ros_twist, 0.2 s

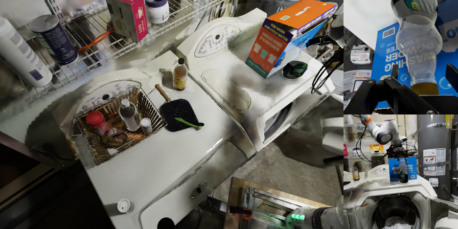R 100 -726 209, 26 -56 -79, 91 42 0, 66. Camera 508 154 782, 16 -48 -86, -95 -31 0

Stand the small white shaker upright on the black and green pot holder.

twist: {linear: {x: -0.019, y: 0.039, z: 0.072}, angular: {x: 0.00, y: 0.00, z: 0.00}}
gripper: {position: 0.066}
